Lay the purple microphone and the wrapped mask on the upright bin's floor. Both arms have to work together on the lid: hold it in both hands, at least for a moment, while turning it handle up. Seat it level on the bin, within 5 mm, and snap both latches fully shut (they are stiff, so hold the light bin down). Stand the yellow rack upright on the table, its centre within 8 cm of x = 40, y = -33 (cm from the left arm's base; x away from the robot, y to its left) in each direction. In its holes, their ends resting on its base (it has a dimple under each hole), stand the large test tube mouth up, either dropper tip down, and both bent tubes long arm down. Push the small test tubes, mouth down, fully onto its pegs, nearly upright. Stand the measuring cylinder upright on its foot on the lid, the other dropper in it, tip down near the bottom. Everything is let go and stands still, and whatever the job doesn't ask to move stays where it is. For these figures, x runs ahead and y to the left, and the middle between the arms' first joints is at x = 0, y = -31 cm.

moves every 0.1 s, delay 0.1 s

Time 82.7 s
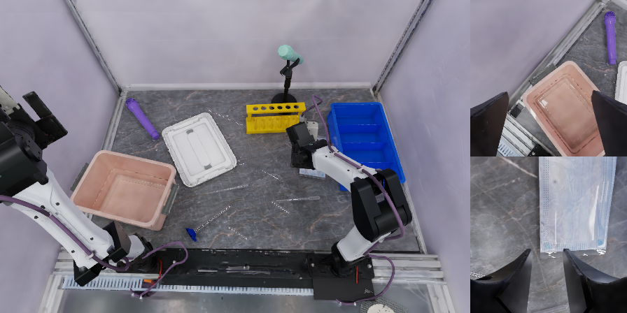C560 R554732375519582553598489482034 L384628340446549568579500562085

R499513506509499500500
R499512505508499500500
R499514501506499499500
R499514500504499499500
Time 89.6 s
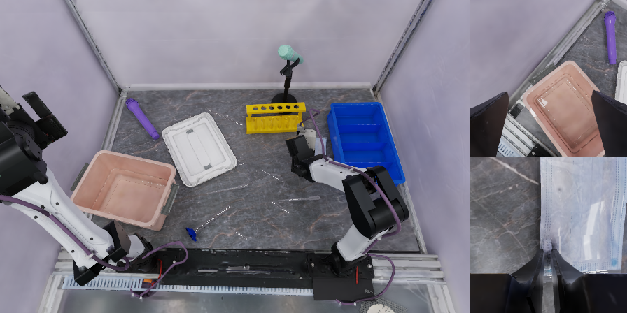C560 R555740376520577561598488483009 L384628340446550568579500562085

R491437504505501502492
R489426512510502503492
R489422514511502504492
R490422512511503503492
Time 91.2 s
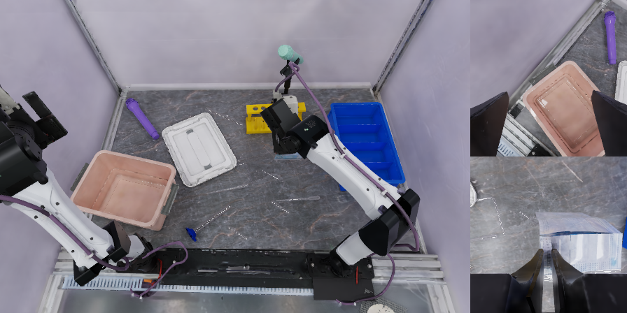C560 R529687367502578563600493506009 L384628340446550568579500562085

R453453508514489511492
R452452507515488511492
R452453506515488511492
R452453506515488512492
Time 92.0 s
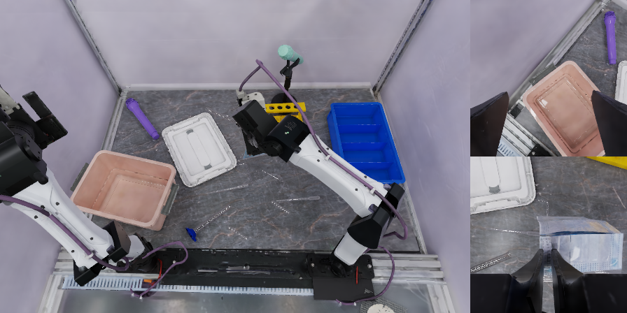C560 R504678363479573565595500532009 L384628340446550568579500562085

R445447506517487516492
R445445506517487517492
R443445506517486517492
R443446505517486518492
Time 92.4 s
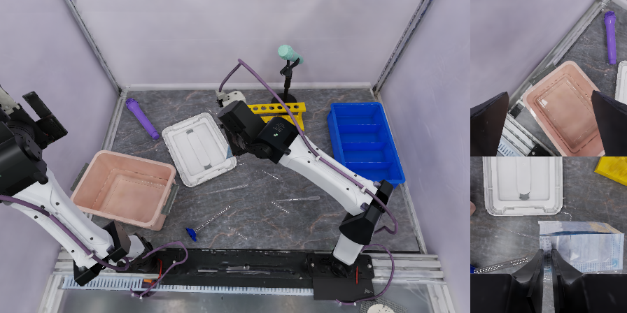C560 R491673362465569564589502546009 L384628340446550568579500562085

R447446505517487518492
R445446502517486518492
R444445501518485519492
R449445502517487519492
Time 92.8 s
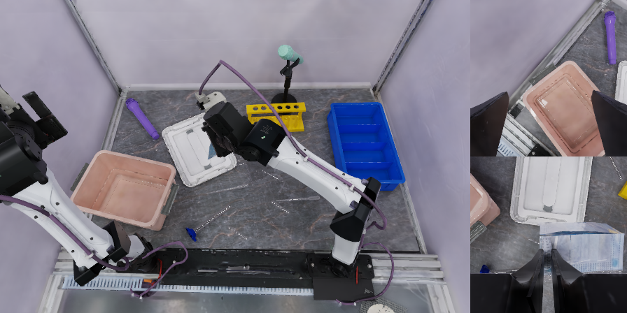C560 R478671360453564561581504558009 L384628340446550568579500562085

R448446501517486520492
R447445500518486520492
R449445501517487520492
R445445498518486521492
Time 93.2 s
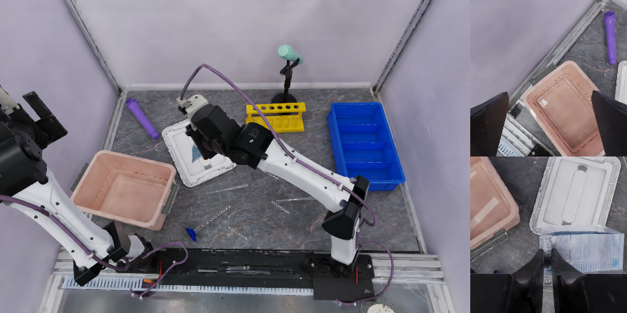C560 R466669358441558556571505570009 L384628340446550568579500562085

R444445497518486522492
R450445498517487522492
R448445496517486523492
R446443495518485524492
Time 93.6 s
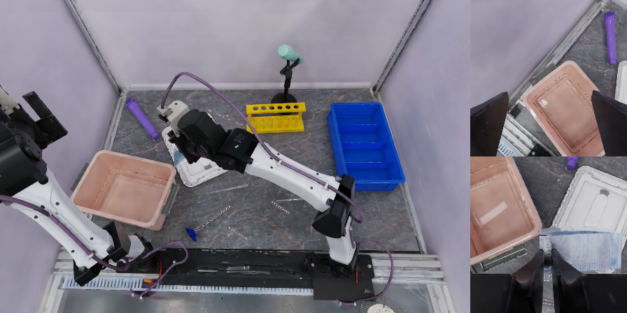C560 R453670355431552550560504580009 L384628340446550568579500562085

R452442497517488524492
R450443495518487524492
R449444493518486524492
R452442494517487524492
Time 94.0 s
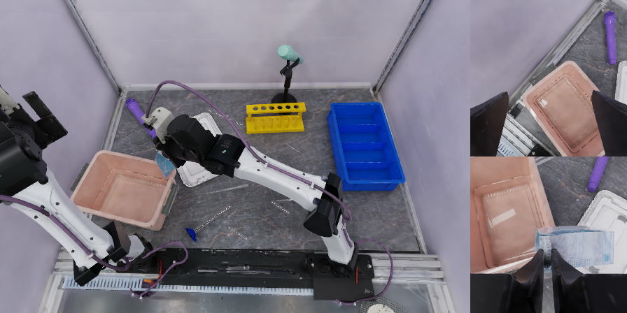C560 R442671352421545543548502587009 L384628340446550568579500562085

R449443492517487525492
R448443491517487525492
R449442491517487526492
R453442491516488525492
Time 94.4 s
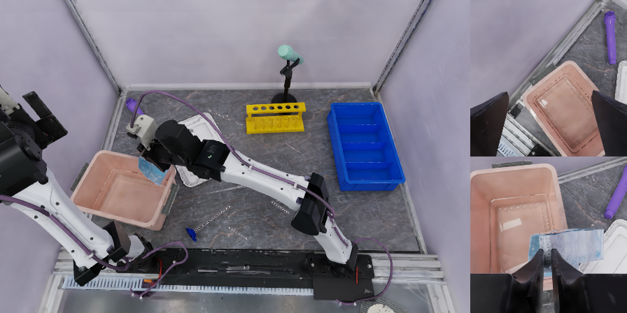C560 R428672350413536534536499593009 L384628340446550568579500562085

R461442492515490524492
R467440493514492523492
R473439494513494522492
R477439495511495521492
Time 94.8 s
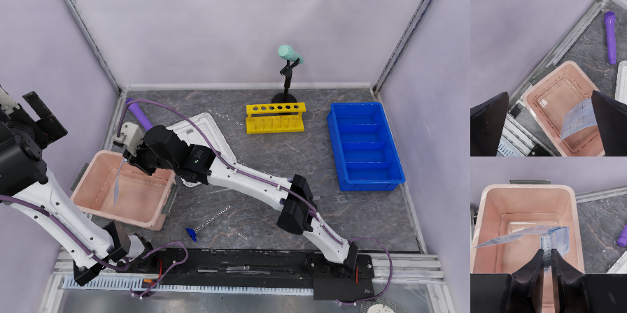C560 R418674347408529526526496597009 L384628340446550568579500562085

R481441496510497520492
R486442498509498519492
R488446498509498518492
R488446498509498518492
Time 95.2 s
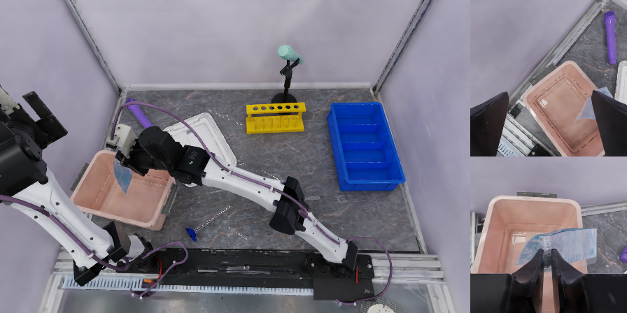C560 R413672346406525523522494597009 L384628340446550568579500562085

R487447498509498518492
R487447497509498518492
R490448497508499517492
R494447498508500516492
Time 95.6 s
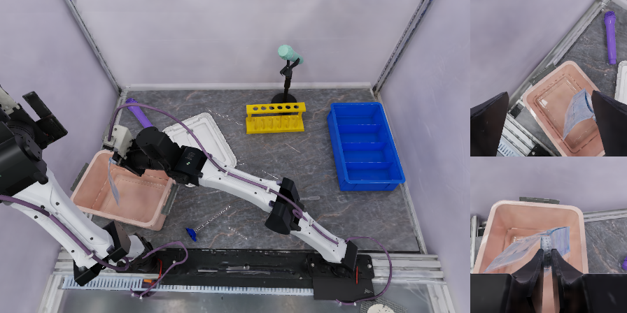C560 R410672346405523521519493598009 L384628340446550568579500562085

R496447499507500516492
R498447499507501516492
R498449500507501515492
R498450500506501515492
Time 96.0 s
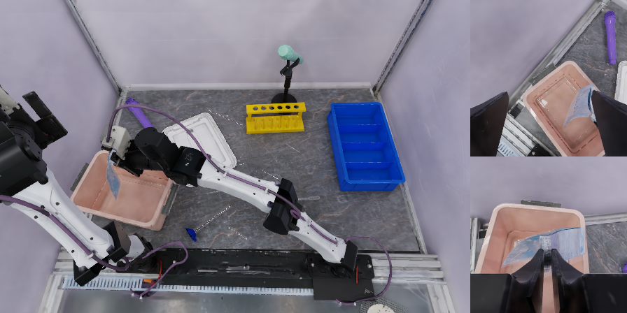C560 R409672345404521520519492598009 L384628340446550568579500562085

R498451500506501515492
R499456501505501513492
R499469502504501510492
R501478502503501507492
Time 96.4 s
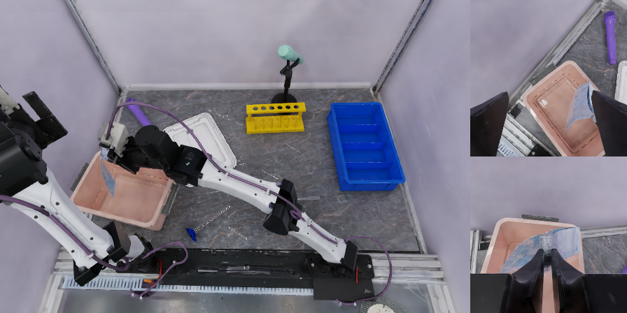C560 R408664345403513520519490598009 L384628340446550568579500562085

R500487502502501504492
R501495501
R502499501
R502500501
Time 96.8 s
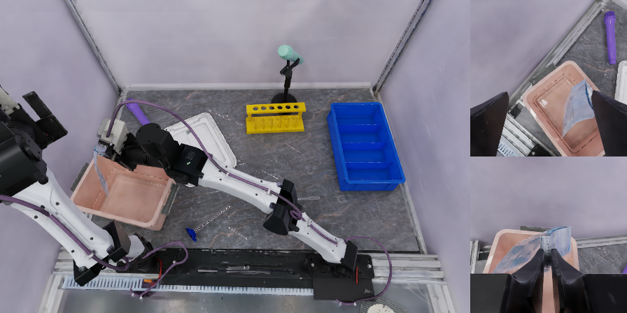C560 R408660345402507521520489597009 L384628340446550568579500562085

hold
hold
hold
hold
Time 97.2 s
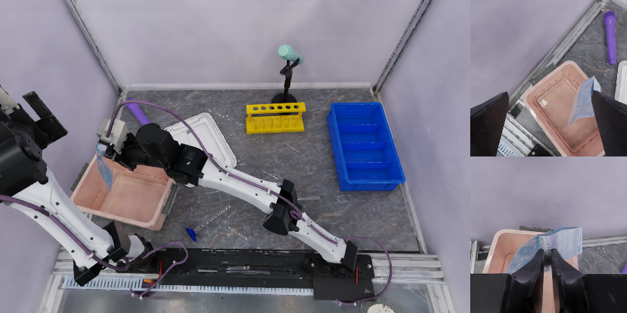C560 R408660345403507521520489597009 L384628340446550568579500562085

hold
hold
hold
hold
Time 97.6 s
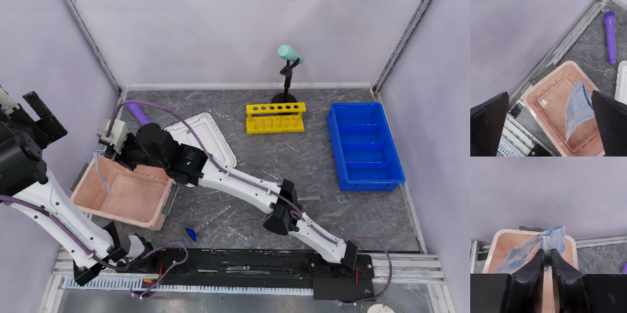C560 R408660345403507521520489597009 L384628340446550568579500562085

hold
hold
hold
hold
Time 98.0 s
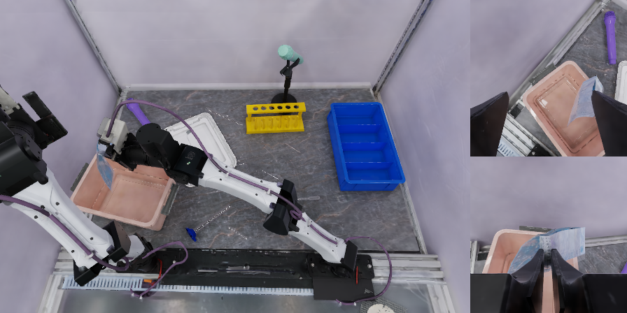C560 R408660345403507521520489597009 L384628340446550568579500562085

hold
hold
hold
hold
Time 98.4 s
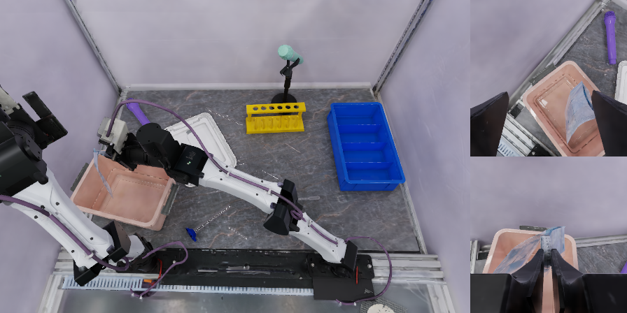C560 R408659345403508521520489597009 L384628340446550568579500562085

hold
hold
hold
hold
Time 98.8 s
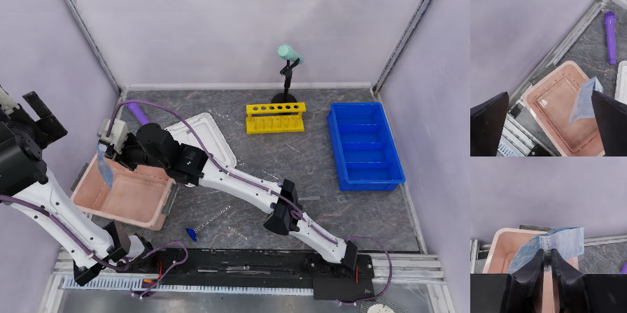C560 R408660345403508521520489597009 L384628340446550568579500562085

hold
hold
hold
hold
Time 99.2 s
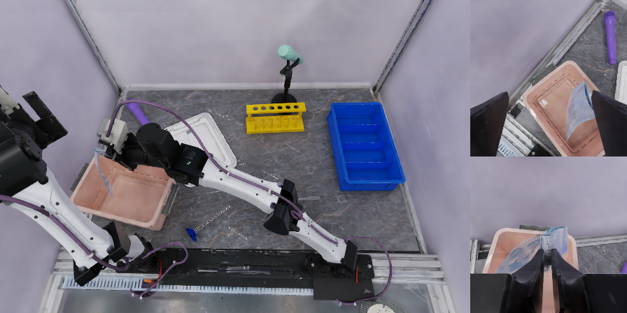C560 R408660345403508521520489597009 L384628340446550568579500562085

hold
hold
hold
hold
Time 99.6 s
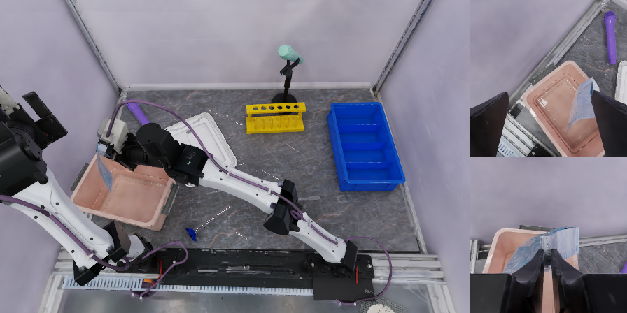C560 R408660345403508521520489597009 L384628340446550568579500562085

hold
hold
hold
hold
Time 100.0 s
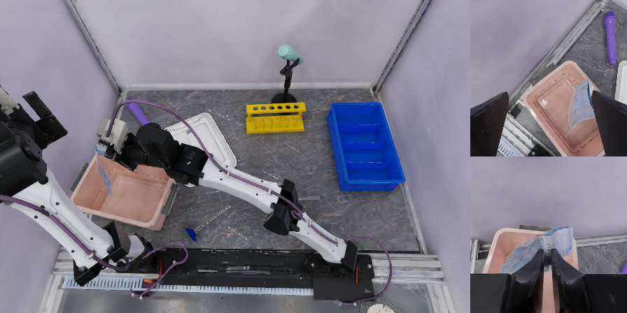C560 R408660345403508521520489597009 L384628340446550568579500562085

hold
hold
hold
hold
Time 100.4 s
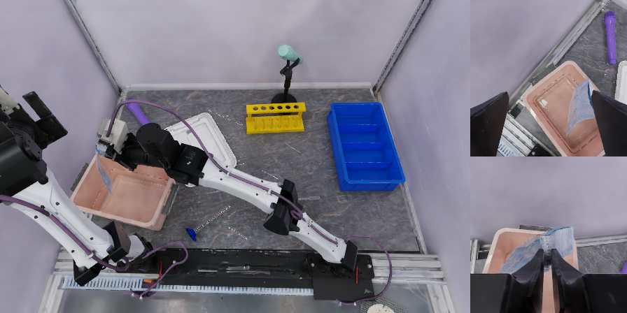C560 R408660345403508521520489597009 L384628340446550568579500562085

hold
R498505500
R496510501
R491521502500500499492
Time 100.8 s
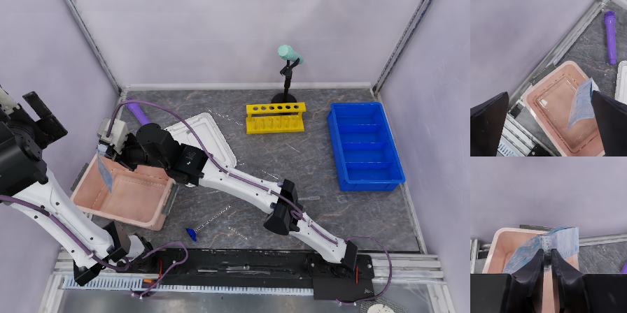C560 R408661345403509521520489597009 L384628340446550568579500562085

R487525503500500499492
R483529504500500500492
R479541506500500499492
R475555506499501497492
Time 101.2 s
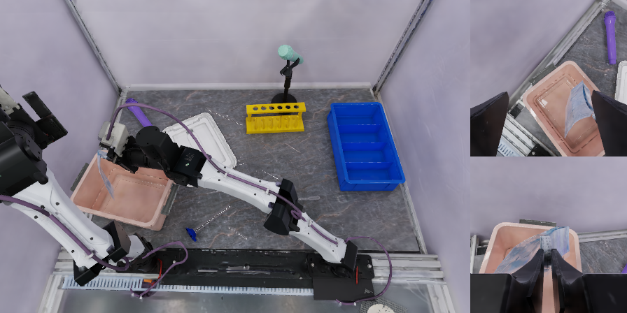C560 R407664346403510521520489597009 L384628340446550568579500562085

R473564506499501495492
R475564504499501494492
R479556501499501495492
R483546499500501496492
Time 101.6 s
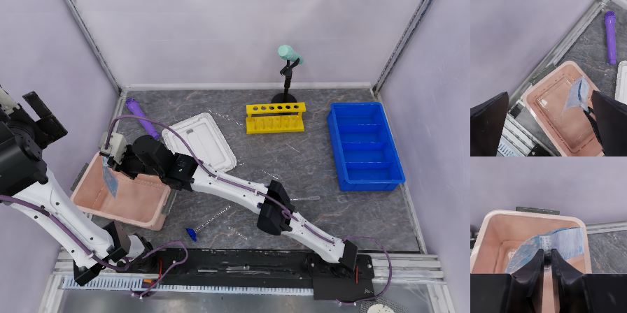C560 R402680347404516521520490598009 L384628340446550568579500562085

R486539497500501497492
R486541497500501497492
R486549497500501496492
R488555497499501494492
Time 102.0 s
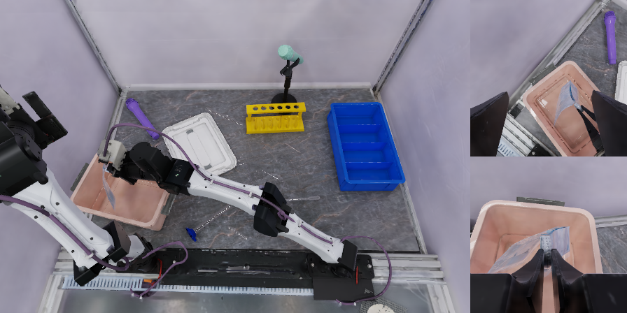C560 R400686346404519521520490597009 L384628340446550568579500562085

R490560496498501492492
R493558495498501490492
R496554494498501489492
R499554492498501488492
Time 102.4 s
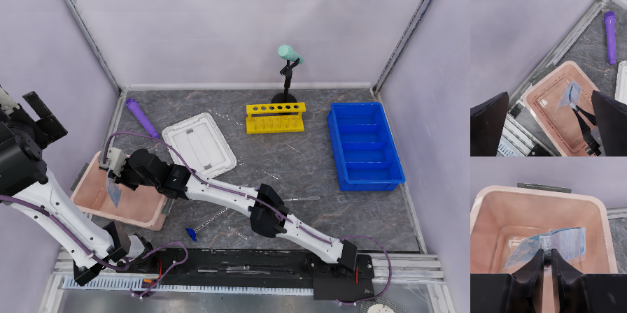C560 R399695345405523522520490597009 L384628340446550568579500562085

R502556491497502486492
R503559491497502484492
R505557491496502484492
R505554492497501485492
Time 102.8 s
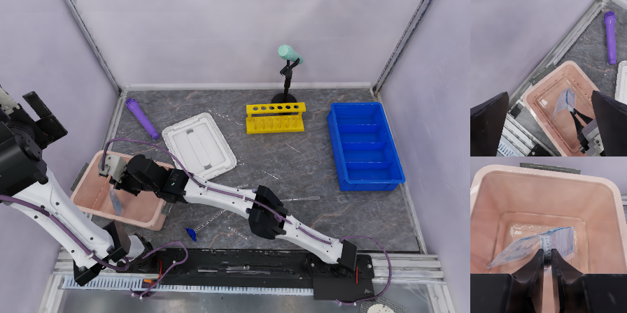C560 R400701343408531522520489597009 L384628340446550568579500562085

R505552494497501486492
R505549495497501487492
R506549495497502488492
R506548494498502488492
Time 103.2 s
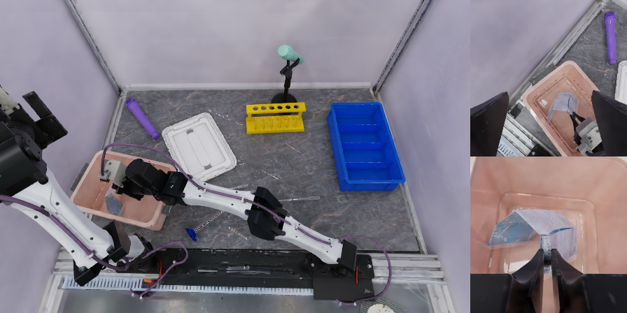C560 R402708341411540522519490598009 L384628340446550568579500562085

R506547494498501488492
R507545493498501488492
R506543494498501489492
R506542495498501490492
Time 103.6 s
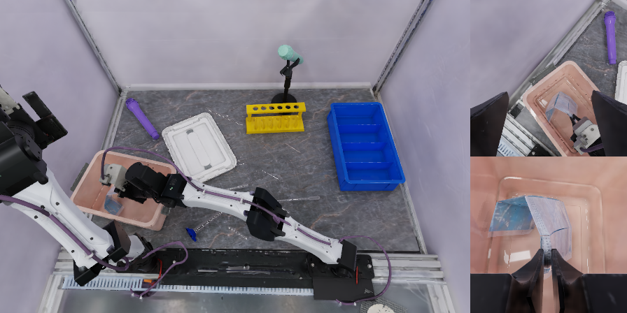C560 R404713340414546522520490598009 L384628340446550568579500562085

R506542495498501490492
R506543495498501490492
R505540494498501490492
R504537495498501492492
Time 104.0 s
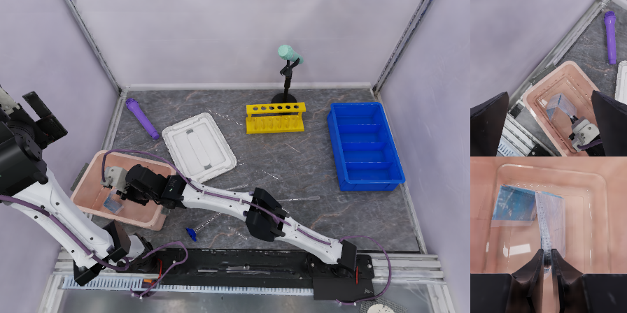C560 R405716339416549522520489597009 L384628340446550568579500562085

R504536495498500492492
R503536496498500492492
R503534496498500493492
R502533497498500493492
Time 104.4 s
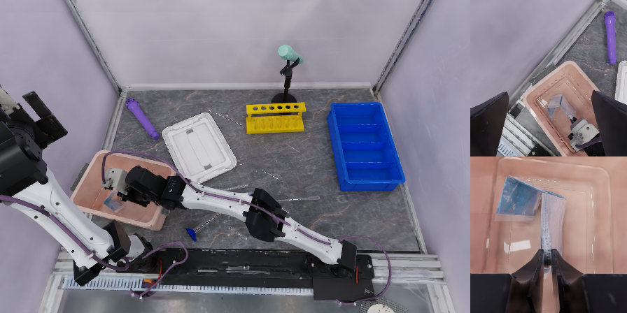C560 R406718339417552522520489597009 L384628340446550568579500562085

R501531497499500494492
R501531497499500494492
R500530497499500495492
R500529497499501495492
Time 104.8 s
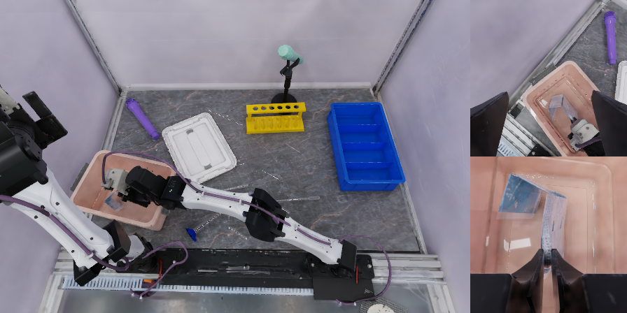C560 R406718339418553522519490598009 L384628340446550568579500562085

R500528497499501495492
R500520498499501496492
R500507500
R500494502
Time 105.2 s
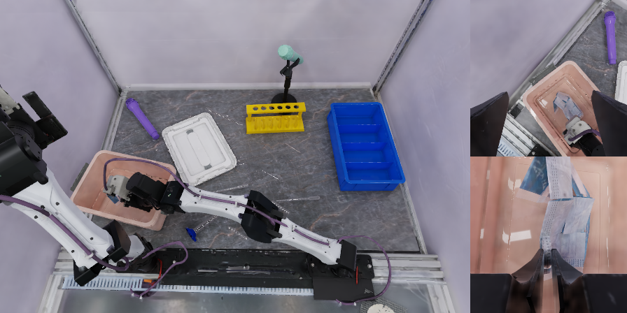C560 R407728337421558521519490598009 L384628340446550568579500562085

R498486503501501503492
R498486503500500503492
R498487503500500503492
R498487502500500503492
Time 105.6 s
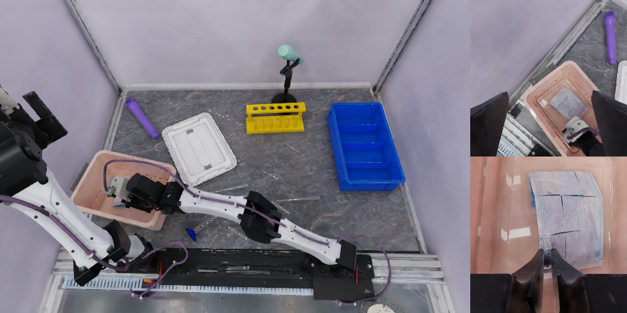C560 R407729337422559522519489598009 L384628340446550568579500562085

R499491502
R500494501
R500493501
R500494500
R500494500
R500494500
R500494500
R500494500
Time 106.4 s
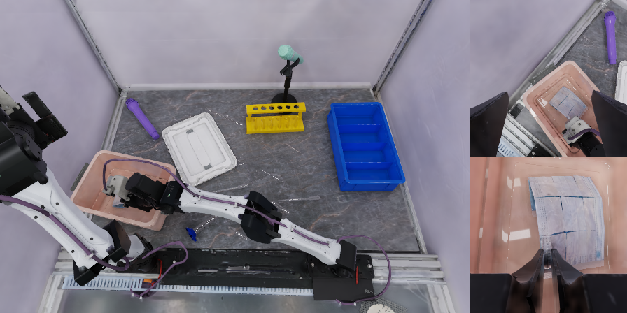C560 R406727337421558522519489598009 L384628340446550568579500562085

R499495499
R499498499
hold
R500503500
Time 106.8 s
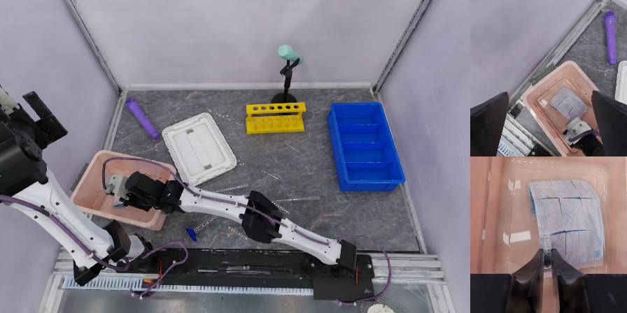C560 R406725337421557522520489597009 L384628340446550568579500562085

R500503500
R500503500500500500506
R500503499
R501503499
hold
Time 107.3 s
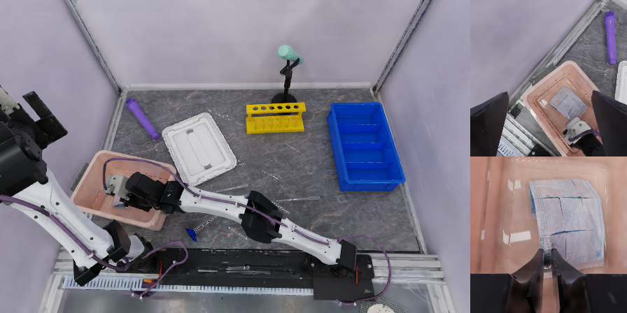C560 R406727337421557522519489598009 L384628340446550568579500562085

R499495501
R499493501500500501514
R499493501500500501506
R498494500
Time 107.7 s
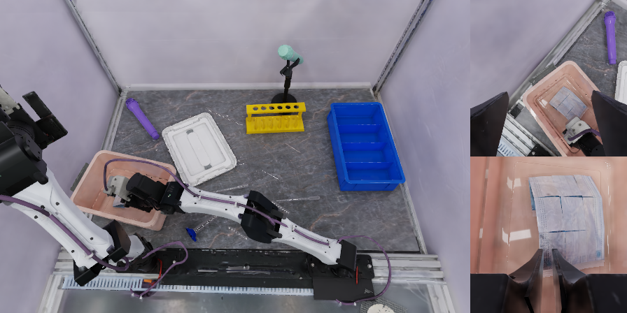C560 R407728337421558522519490598015 L384628340446550568579500562085

R498494500501500501495
R499495500
hold
R502503501
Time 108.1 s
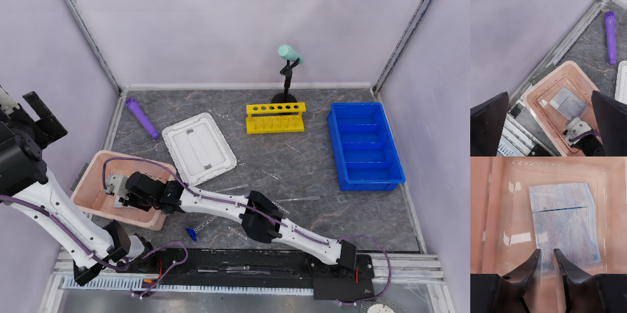C560 R406725337420556522520490597015 L384628340446550568579500562085

R502503500500500499509
R502503500500500499509
R502503500500500499507
R502504500
